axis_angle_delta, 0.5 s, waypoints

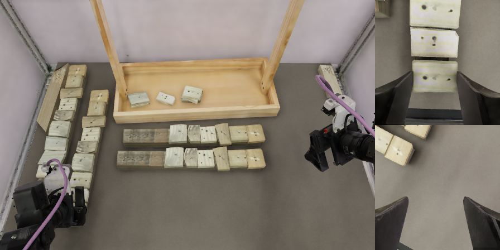R 312 -332 198, 60 35 -72, 51 -86 0, 80. L 182 336 65, 61 2 -79, 2 -100 0, 64. Camera -20 6 875, 51 1 -86, 1 -100 -1

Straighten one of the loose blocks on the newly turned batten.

right position: 0.0 0.0 0.0; gripper: 8.0
left position: 0.2 0.0 0.1; rotation: 0.26 -0.97 -0.01 0.5; gripper: 2.2
